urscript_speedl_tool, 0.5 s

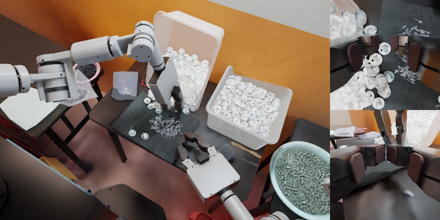R 80 868 419, -44 23 87, 89 2 45, 12. L 64 898 551, 29 95 -11, -39 2 -92, 37. Camera 932, 0 85 53, 100 0 0

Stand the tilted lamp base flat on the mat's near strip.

speedl(in_tool([0.000, 0.000, 0.000, 0.00, 0.00, 0.00]), a=5) # right
rq_move(225) # right
speedl(in_tool([-0.002, -0.002, 0.008, -0.01, 0.00, -0.01]), a=5) # left
rq_move(193) # left
